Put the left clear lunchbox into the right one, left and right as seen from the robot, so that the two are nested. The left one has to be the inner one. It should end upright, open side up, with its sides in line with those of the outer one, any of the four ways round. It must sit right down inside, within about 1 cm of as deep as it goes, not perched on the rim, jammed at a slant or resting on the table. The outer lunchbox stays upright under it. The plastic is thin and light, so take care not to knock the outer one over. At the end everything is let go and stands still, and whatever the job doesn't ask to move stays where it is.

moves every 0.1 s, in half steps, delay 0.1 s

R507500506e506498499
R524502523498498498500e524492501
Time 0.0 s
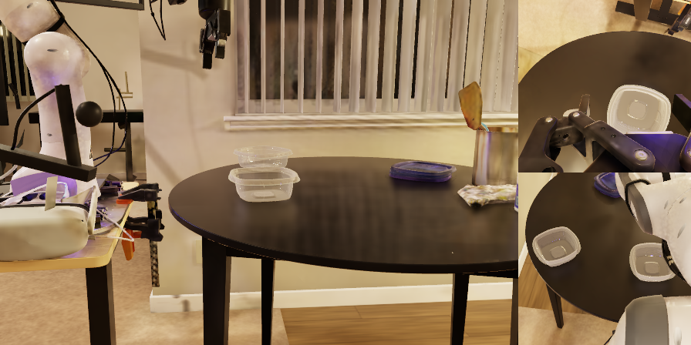C512 R473496533497596472459524588088e359412534

R551506551496494497500e553484501
R571512580496492497500e582480507
R588520606497492495500e605480514
R595528632497490493500e617486526
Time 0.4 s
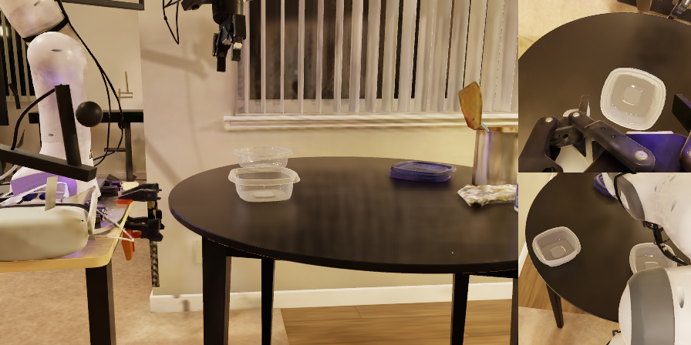C512 R486499548501596471455527585088e372410536

R591544664497488493500e626494540
R583560689499486494500e631506556
R567576708504486493500e630520572
R546592722506486493500e621536584
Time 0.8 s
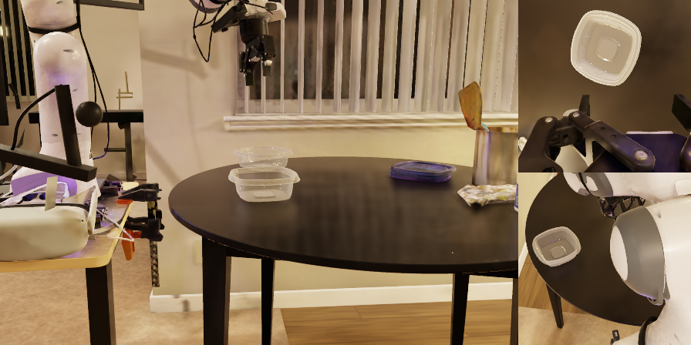C512 R502511587509595471447529580088e397411547

R518604728507486495500e607548594
R492612725507486497500e593560603
R473612709507488497500e573568603
R458608683506492499500e554570593
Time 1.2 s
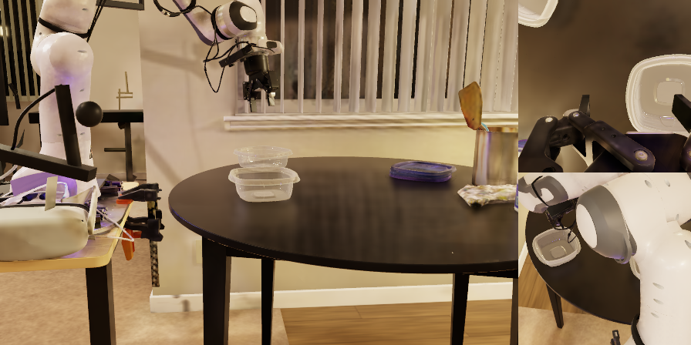C512 R500535633514597478439526575088e416422566

R449600657508492500500e538568583
R449586626506494501500e525558568
R459562588506496501500e515544548
R475534552e506528528
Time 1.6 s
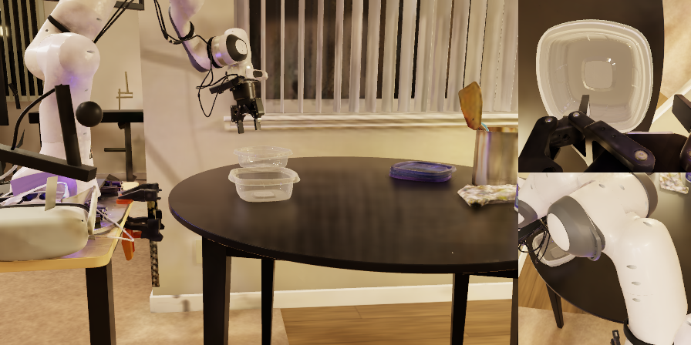C512 R489554661513598483436522573088e422433580

R494510519e502508509
hold
R504498499
hold
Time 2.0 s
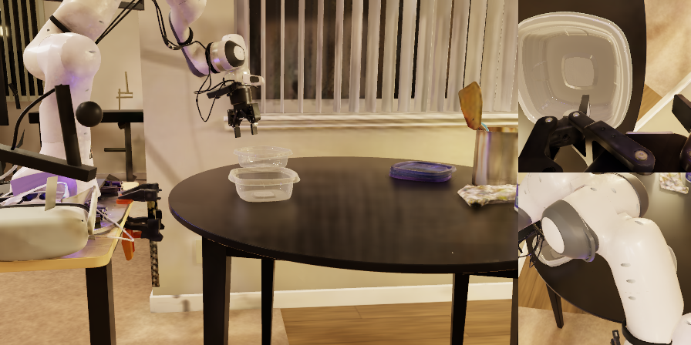C512 R488555663513598484436521574088e423435583

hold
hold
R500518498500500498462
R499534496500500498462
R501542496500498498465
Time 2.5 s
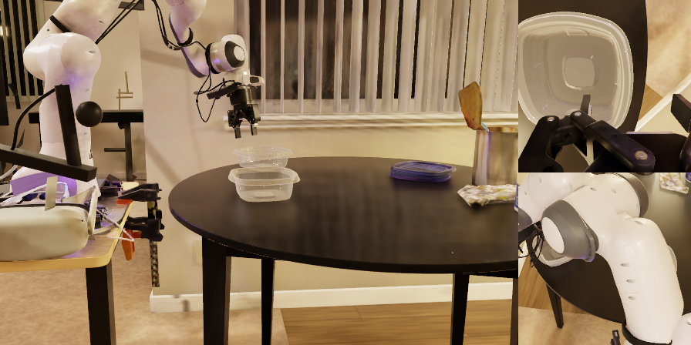C512 R488558662514598483436522573076e423436583

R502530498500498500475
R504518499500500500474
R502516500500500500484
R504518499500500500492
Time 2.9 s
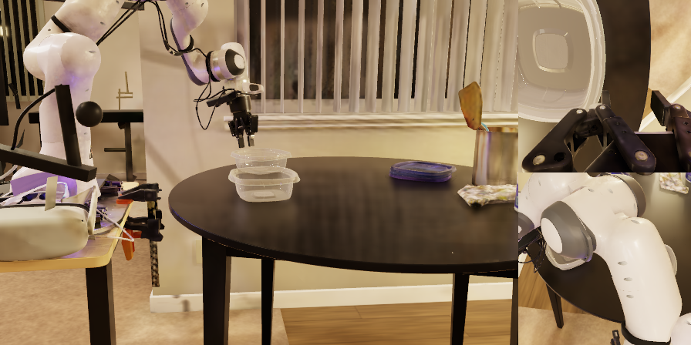C512 R488563662514598483435522573040e425438584

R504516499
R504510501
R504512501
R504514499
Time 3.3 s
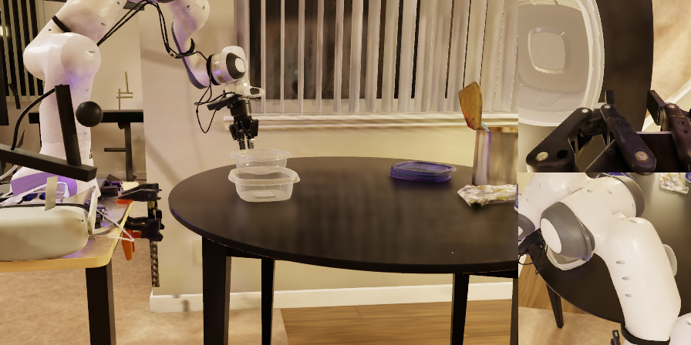C512 R488565661514598483435522573040e425439585

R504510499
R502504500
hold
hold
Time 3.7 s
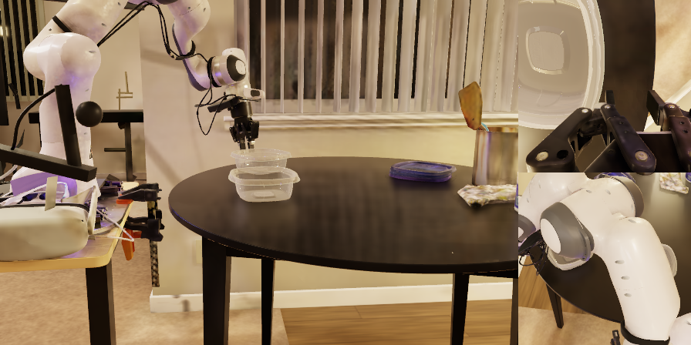C512 R489566661514598483435522573040e425439585

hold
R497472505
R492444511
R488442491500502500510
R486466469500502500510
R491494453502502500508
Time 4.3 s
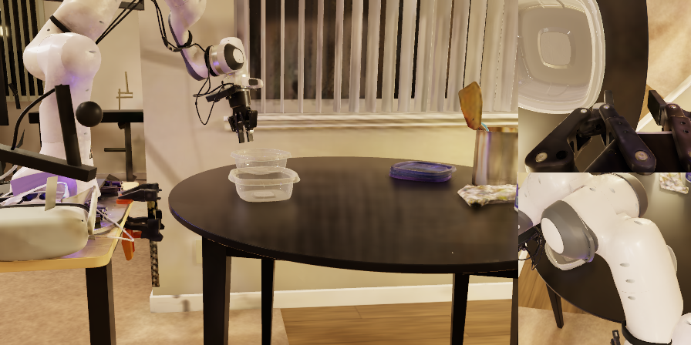C512 R487557660514597483436522573050e422434582

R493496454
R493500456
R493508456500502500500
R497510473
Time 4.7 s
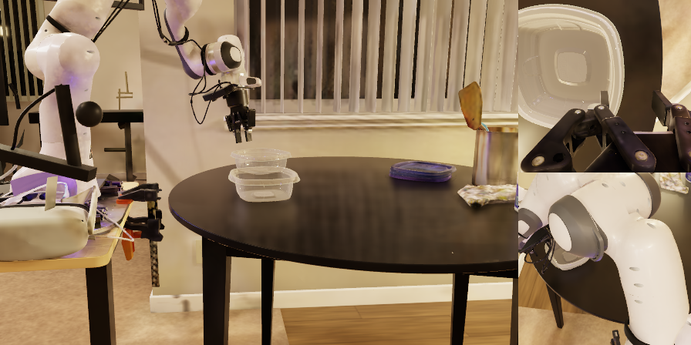C512 R486557651514598483437522574051e421430577

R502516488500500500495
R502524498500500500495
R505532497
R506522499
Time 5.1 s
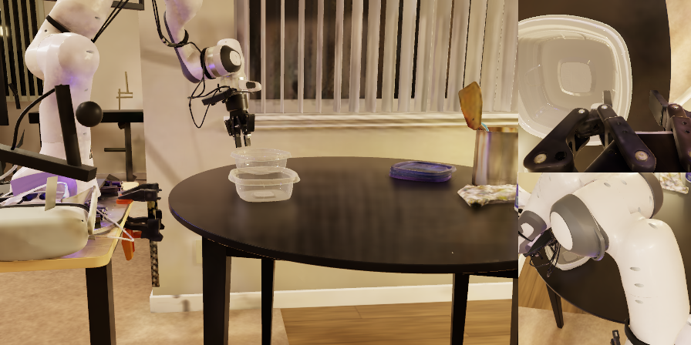C512 R486562649514598483437522574045e421430577

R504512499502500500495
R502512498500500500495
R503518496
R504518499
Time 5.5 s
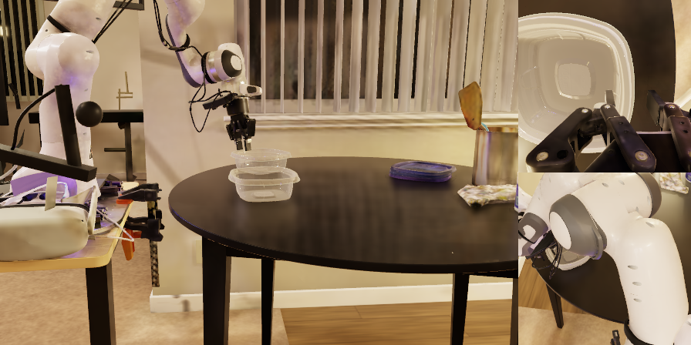C512 R486564648514598483437522574040e422431578

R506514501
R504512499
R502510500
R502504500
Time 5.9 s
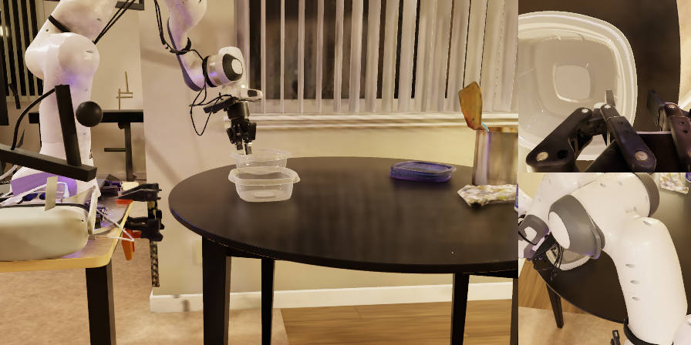C512 R487567648514598483437522574040e423433579

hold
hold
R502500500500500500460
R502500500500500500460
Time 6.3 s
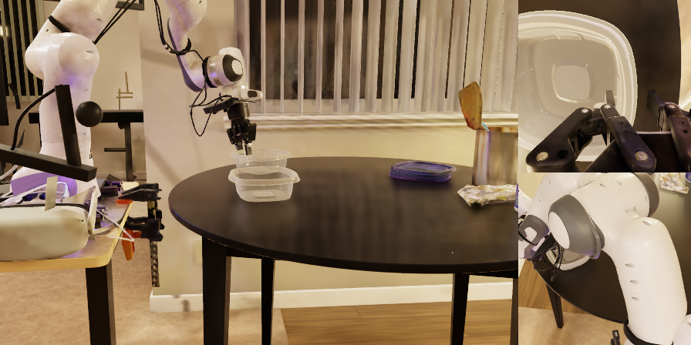C512 R487567648514598483437522574038e423433579

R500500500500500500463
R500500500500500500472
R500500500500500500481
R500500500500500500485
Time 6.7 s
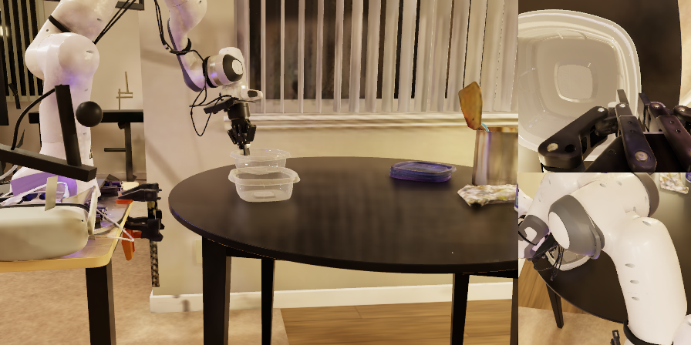C512 R487566648514598483437522574015e423432579

R500478500500500500485
R500458500500500500485
R499420494
R497402487
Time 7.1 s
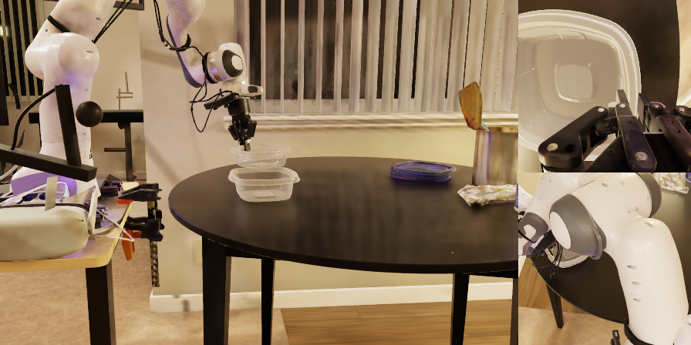C512 R488559648515598483437522574015e421429576

R497408473
R499426463
R499468475
R498492491
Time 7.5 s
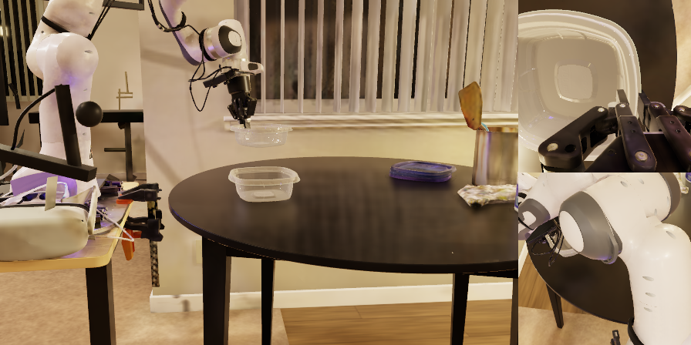C512 R488543642515598483437522575015e416423570

R495506503
hold
hold
hold
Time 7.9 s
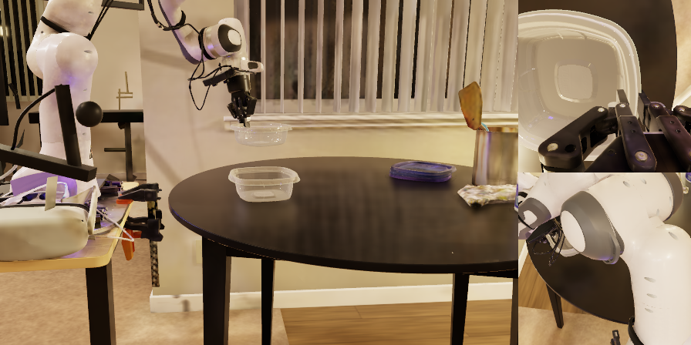C512 R488544643514598483437522574015e415422569

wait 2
R515500466500506500490e499494487
R549504380498520498490e494480460
R576506271496538497490e482464427
R564510203498550498490e468456406
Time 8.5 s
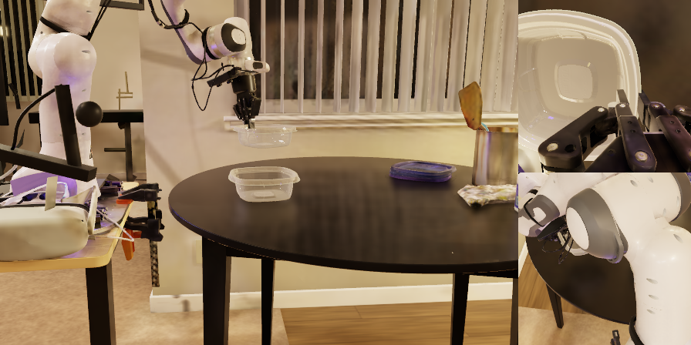C512 R497544619512597479450524583015e413419562

R520514206500550498490e456458407
R484514264504542499490e452468425
R477512356504526499490e464482456
R488504450502510500490e484494487
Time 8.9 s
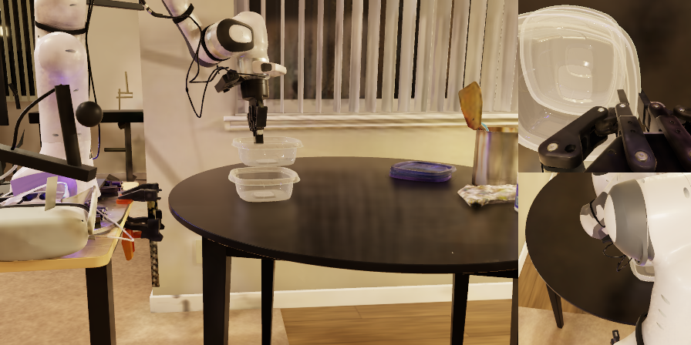C512 R498547568505597477478523595015e407413548

R497500504
R500500510
hold
hold
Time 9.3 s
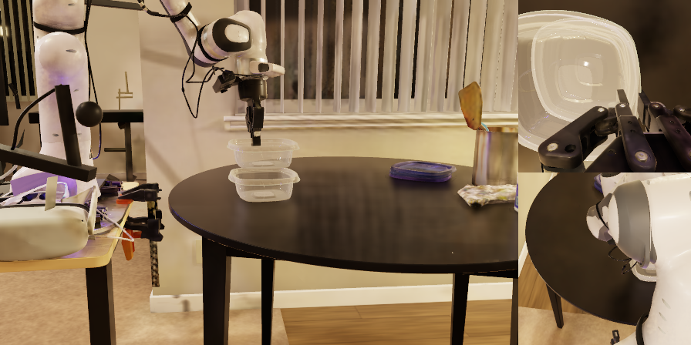C512 R497547568505597477479523595015e406412546

hold
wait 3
R504516501
R506534501500502498490
R506546501
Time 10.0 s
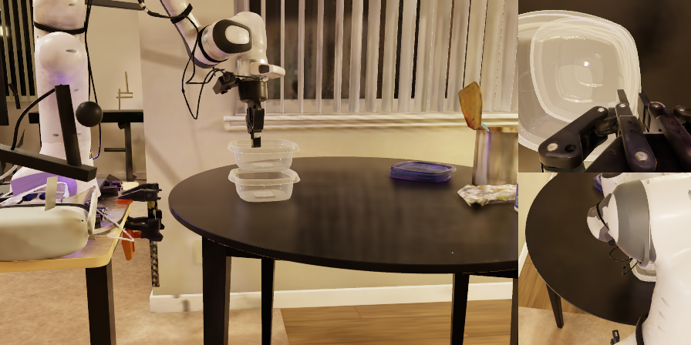C512 R498550568505597478479523595015e408413547

R504540499
R500528498
R500514498
R500514500
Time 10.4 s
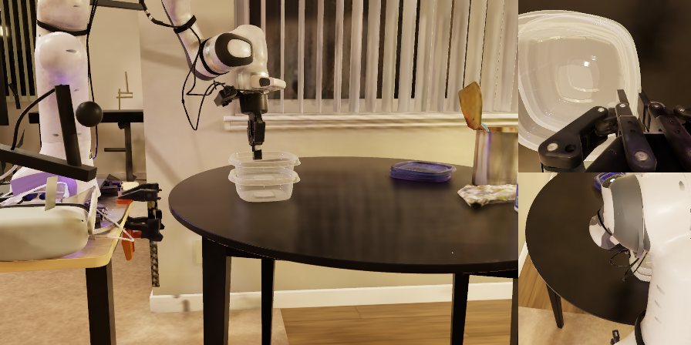C512 R498557568505597478479523595015e413415549

R500514500
R500518500
R502516500
R502508498
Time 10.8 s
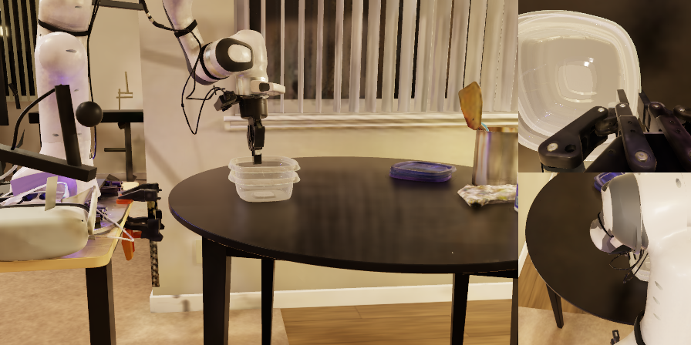C512 R498560569505597478479523595015e415416550

R502510498
R500512498
R500510500
hold
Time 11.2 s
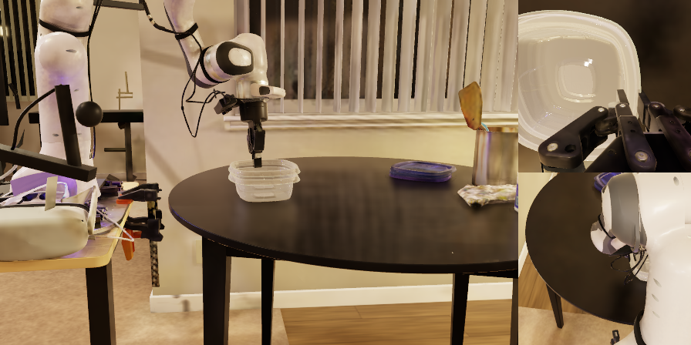C512 R498562568505597478479523595015e416417550

hold
hold
hold
hold
